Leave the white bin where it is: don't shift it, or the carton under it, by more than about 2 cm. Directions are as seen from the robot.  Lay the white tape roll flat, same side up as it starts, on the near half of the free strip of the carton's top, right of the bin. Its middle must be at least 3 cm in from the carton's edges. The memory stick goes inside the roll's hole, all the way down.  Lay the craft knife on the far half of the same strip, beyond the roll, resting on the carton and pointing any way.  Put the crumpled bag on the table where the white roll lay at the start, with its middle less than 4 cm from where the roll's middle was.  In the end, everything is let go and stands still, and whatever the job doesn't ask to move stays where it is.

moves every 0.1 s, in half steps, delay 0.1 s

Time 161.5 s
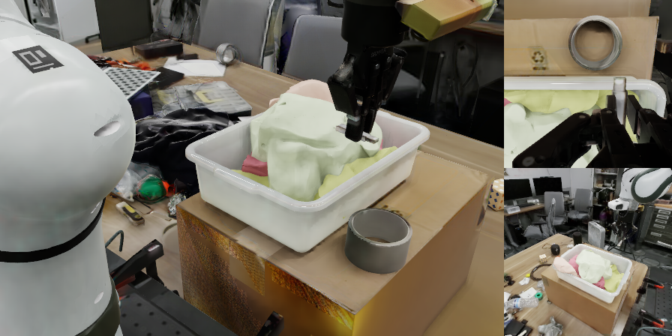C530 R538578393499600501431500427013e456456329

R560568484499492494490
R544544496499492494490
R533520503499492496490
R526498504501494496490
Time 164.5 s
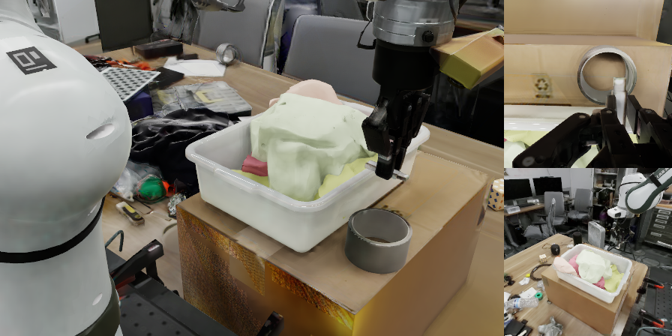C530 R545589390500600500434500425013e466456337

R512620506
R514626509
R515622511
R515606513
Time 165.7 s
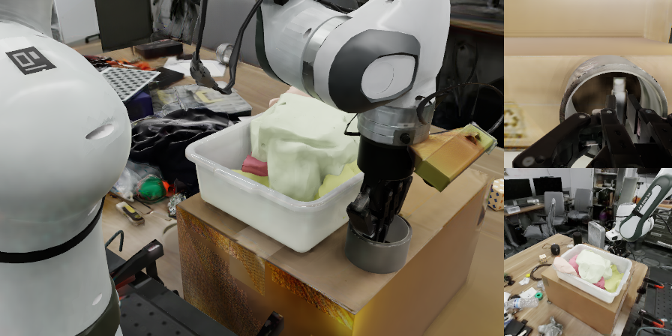C530 R544617390500600499433499426013e483463352

R518512508
R516512507
R513510505
R509508502
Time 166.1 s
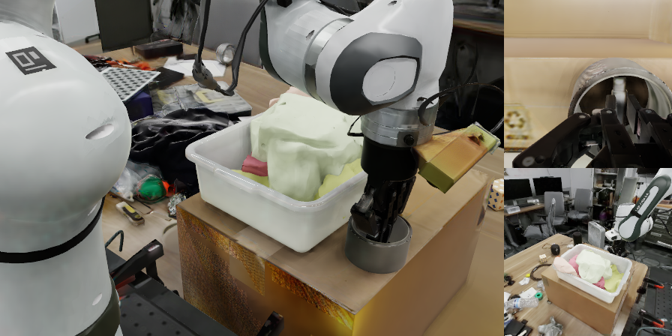C530 R546618391500600500433500426013e484463353

R504504501
hold
hold
R498496498
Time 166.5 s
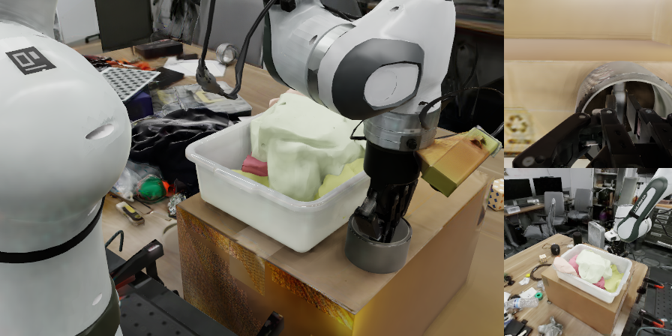C530 R547619391501600500433500425013e485464353

R498496498
R498496498
R498496498
R498496498
R498496498
R498496498
R498496498
R498496498
R498496498
R498496498
R498498498
R495500497
R495500497
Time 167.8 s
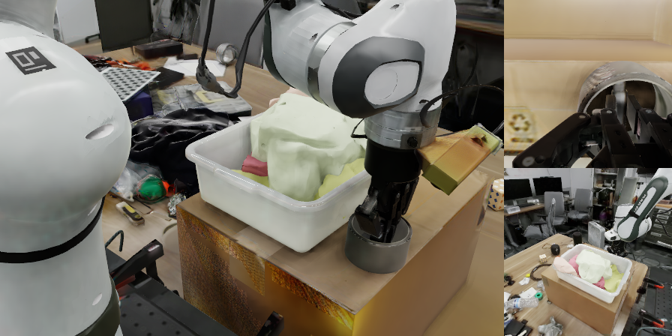C530 R547618391501600500433501425013e485464353

R495500497
hold
hold
hold
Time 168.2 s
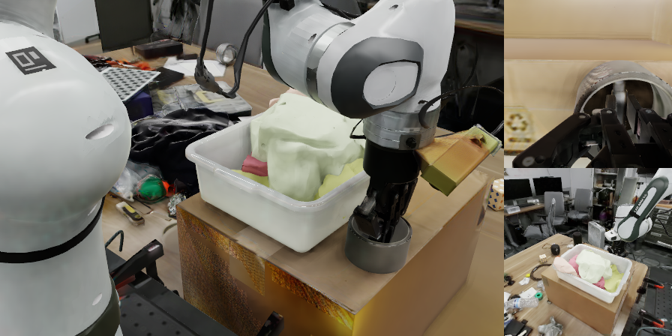C530 R546618391501600500433501425013e485464353

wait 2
R500500500500500500514
R500500500500500500511
R500500500500500500511
hold
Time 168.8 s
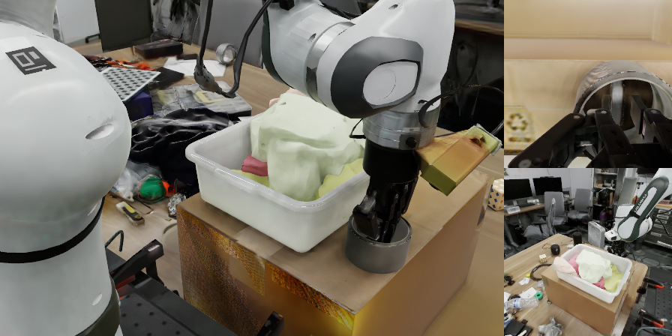C530 R546618391501600500433501425025e484464353

R500464500
R500428500
R498378498
R497338497
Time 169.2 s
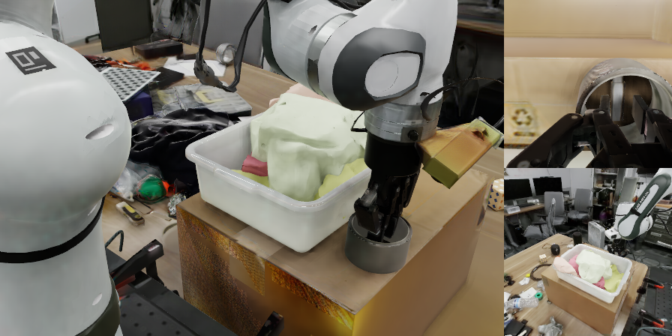C530 R547612391500600501434501425024e479461348

R488314509
R479304523
R452330560
R429360594
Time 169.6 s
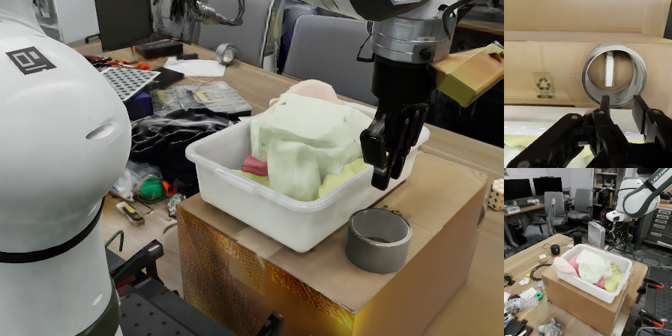C530 R544585394500600503434502425024e465456336

R408408626
R399442642494500499500
R395470651494502499500
R396486655494504501500
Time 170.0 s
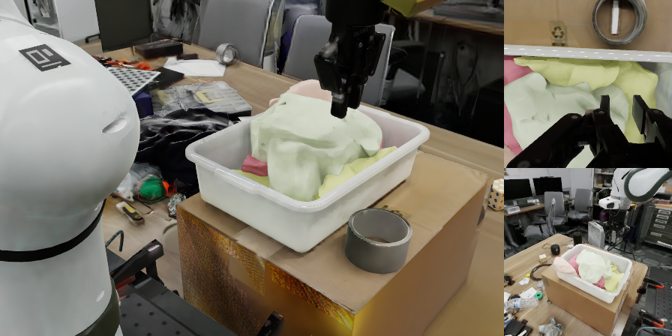C530 R529572413502600502435503424024e456456332

R397494659495504503500
R398500665497504503500
R397506669497504505500
R396508674495506505500
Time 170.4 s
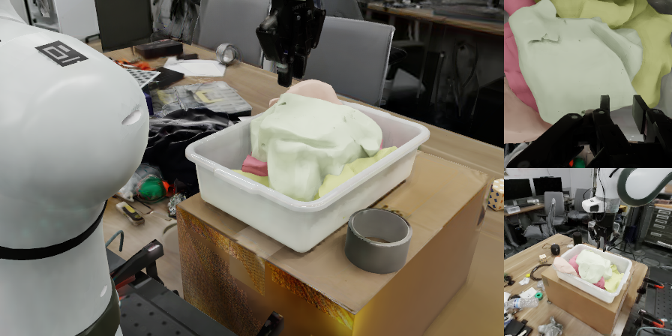C530 R512569435504600502435504424024e457456338

R399516675495506507500
R402522679495504505500
R411536683495518503500
R417548685496534501500
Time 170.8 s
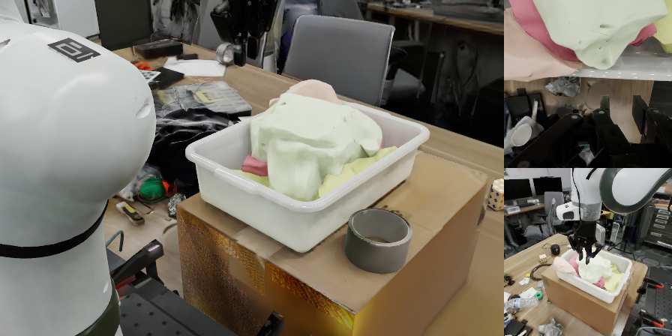C530 R495570458502600503434504425024e462458351

R430570686498558498500
R440590686498574498500
R463618677500590498500
R483640668501600496500
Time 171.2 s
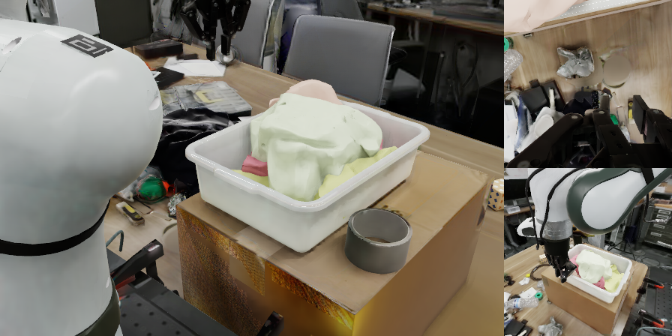C530 R484577481503600503413504451024e467466369

R509660646505606493500
R521672628506608490500
R529680606506608490500
R531682589506606488500
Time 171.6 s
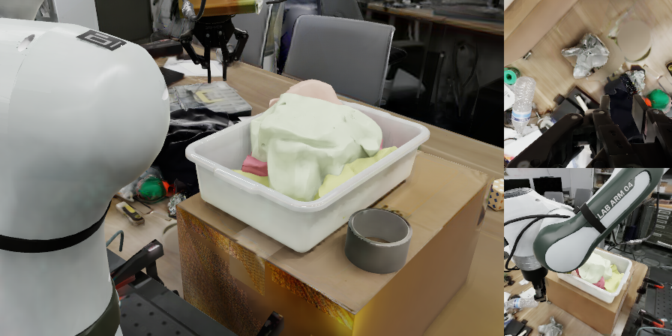C530 R485598496505600502400505504024e470479387

R533686572508606488500
R534692560507606486500
R533692546507598486500
R531690536506590488500
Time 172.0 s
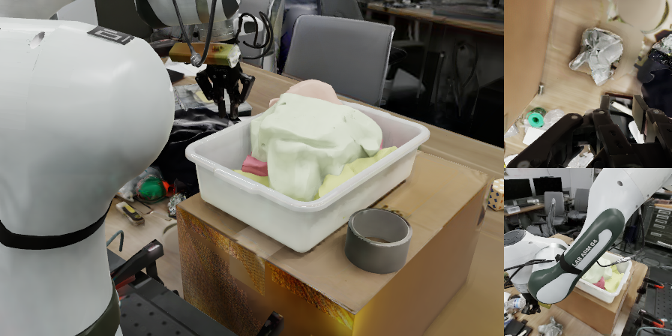C530 R491622502510599499417509555024e469495400

R525674529506576490500
R524660523506564492500
R519638520505548493500
R514622517505536493500
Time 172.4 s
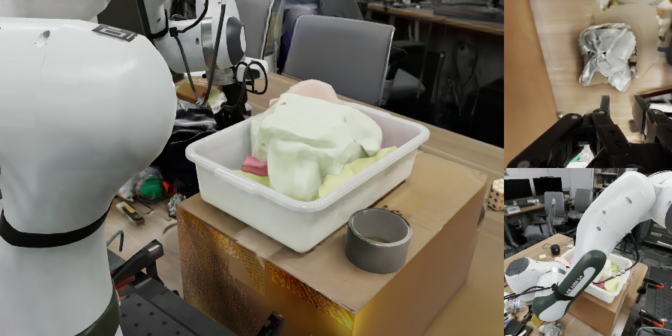C530 R496643502512599496441510580024e468509408

R506588519503522495500
R498560519503512495500
R493540516503506495500
R491530514503504495500
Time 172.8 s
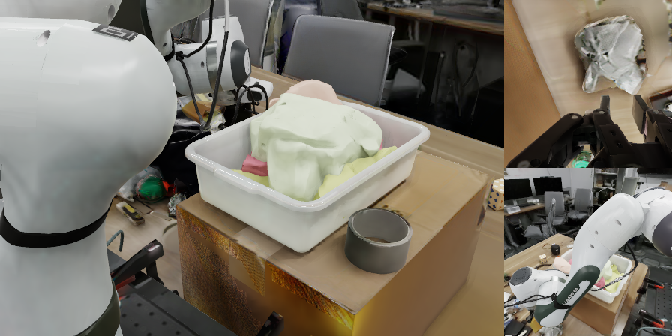C530 R498650503512599496448510585024e468517410

R490530510
R489530507
R491530504
R495524503
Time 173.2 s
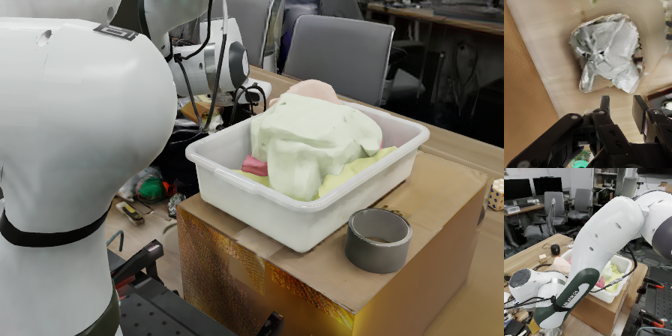C530 R497652504514599497449510586024e467518411

R499514504
R503504503
R504496501
R502494500
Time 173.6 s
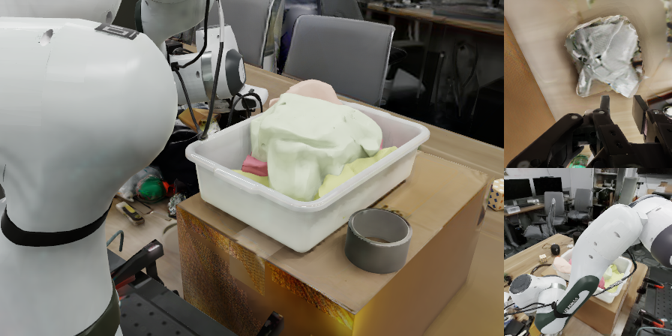C530 R496655505515599497450510586024e466521411

R500494498
R499496496
R499496494
R499496494
R499498494
R499498494
R499498494
R499498494
R499498494
R497498495
R497498495
R495498495
R495496495
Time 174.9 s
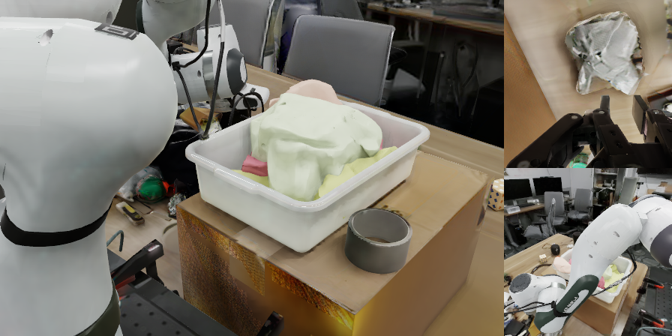C530 R497655505515599497450510586024e466521411

R497496497
R500496498
hold
hold
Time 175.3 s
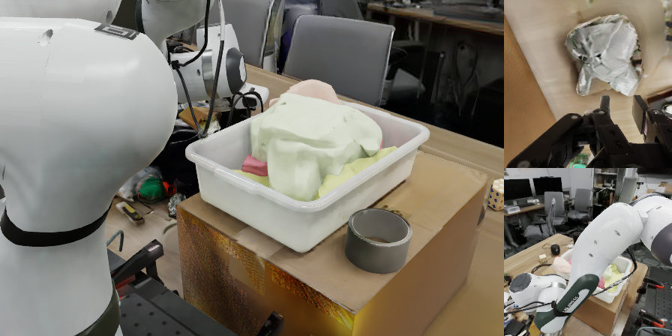C530 R496654505514599497450510586024e466520411

hold
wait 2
R508528500498498500512
R517556502498496500512
R525584502498494500509
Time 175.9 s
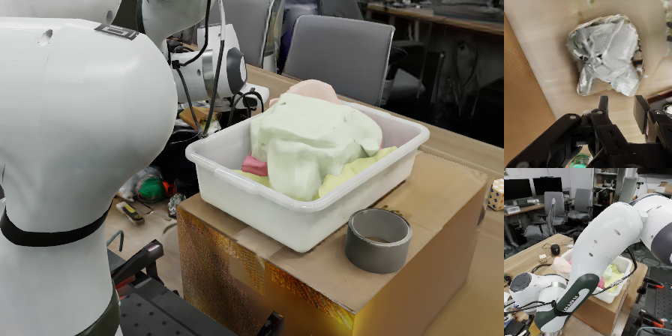C530 R497655504514599497449510586036e467522411

R531606509500494500500
R529612520
R527610527504496499500
R522598532506496499500
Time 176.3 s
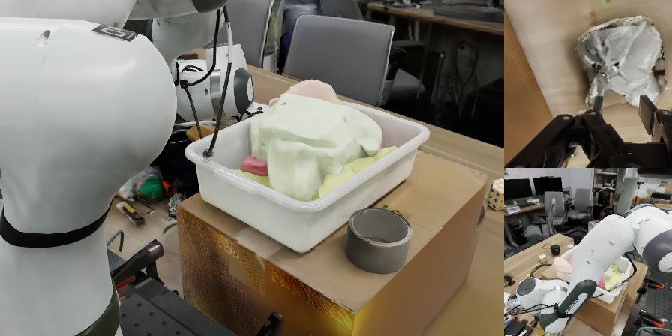C530 R500668501513599494448512585036e469530412

R518586533508496498500
R513572532508498498500
R511562530508498498500
R507544531506498499500
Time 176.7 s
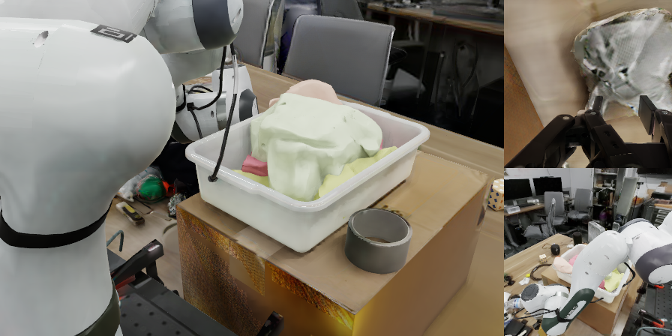C530 R502677501513599494448512584036e471540412

R506532527506498499500
R503522524
R503518520
R502516516
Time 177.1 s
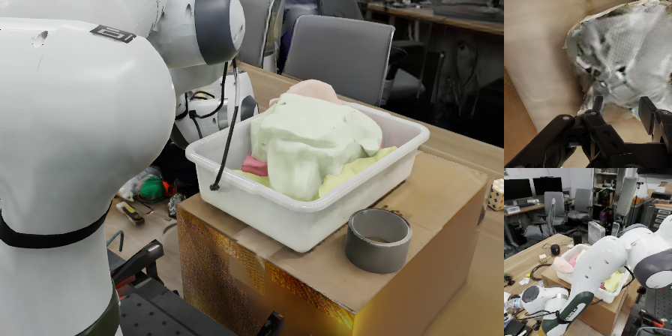C530 R503679503513599496447511584036e471544412

R501516514
R501514514
R501508514
R500504510
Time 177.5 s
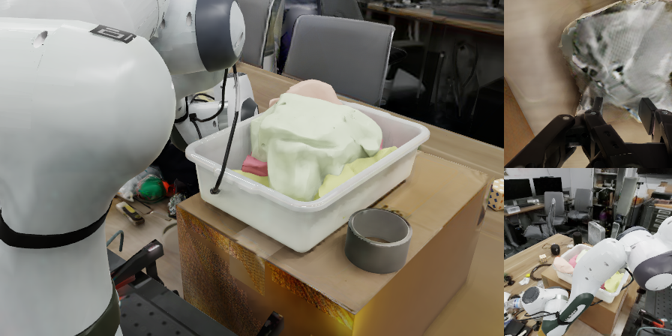C530 R503681504513599497447510584036e471546412

R499502504
hold
hold
hold
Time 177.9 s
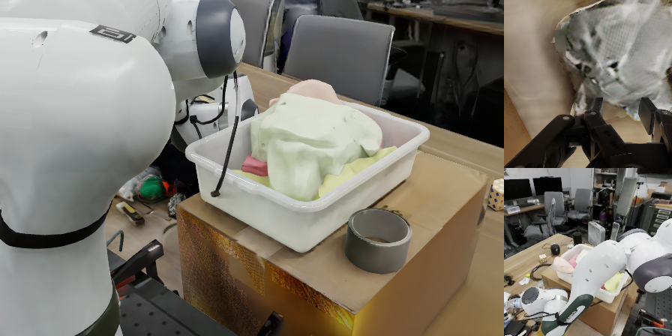C530 R503681505513599497447509584036e471548412

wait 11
R487498489498498500500
R477498479498494500500
R459498462498492500500
R444498451498488502500
R435498441499486504500
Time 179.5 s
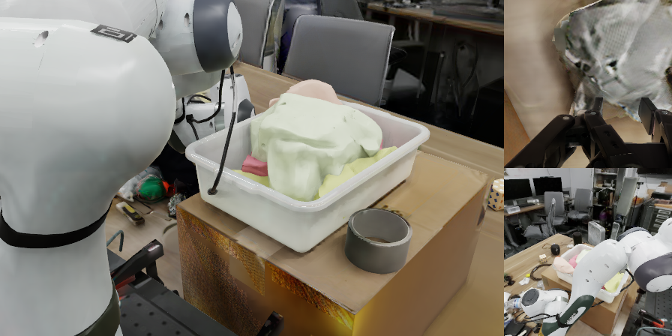C530 R499681502513599496444511582036e470544412

R431498432499486504500
R428496428497486505500
R427494424497486505500
R425492425499484506500
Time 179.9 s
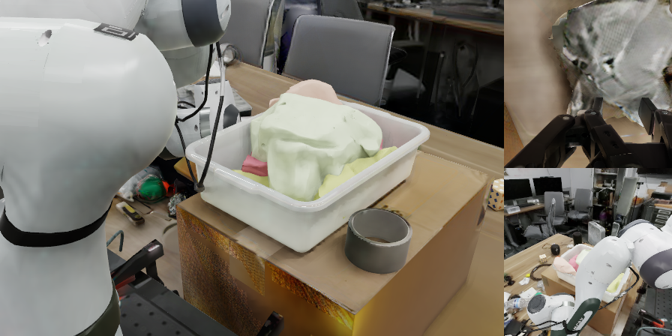C530 R489682494511599494439512579036e466536413

R428490426501484506500
R430490428501486504500
R432488429501486504500
R433486431501486504500
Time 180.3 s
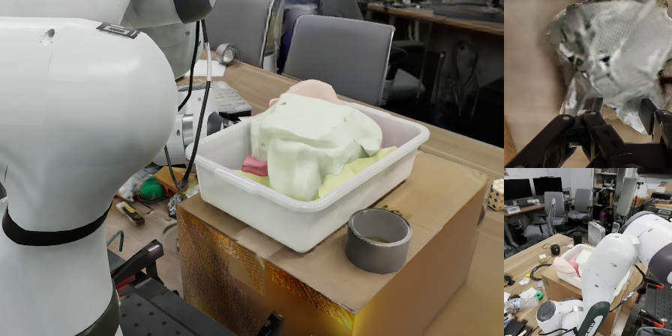C530 R478683483508599492434512575036e462529413

R431484434501488504500
R434484435503488503500
R434484437503490503500
R437482439503492503500
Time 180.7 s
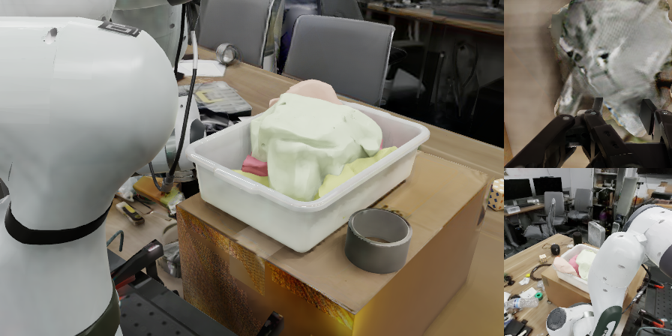C530 R468683472506599490430512571036e459524413

R439482442503494505500
R448482452505496503500
R457482463507498503500
R472480484509500502500
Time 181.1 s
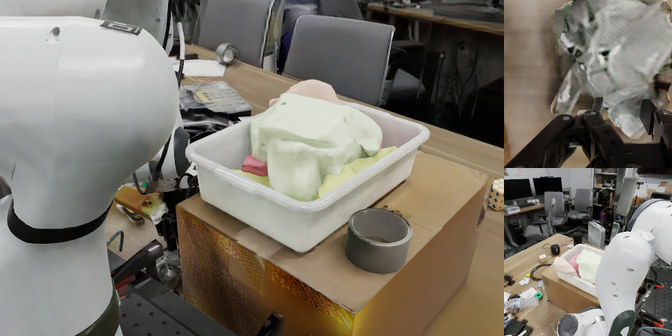C530 R460683462505599487428512568036e456520412

R483480498508502500500
R492482510508502500500
R496482517508502500500
R496482519508502500500
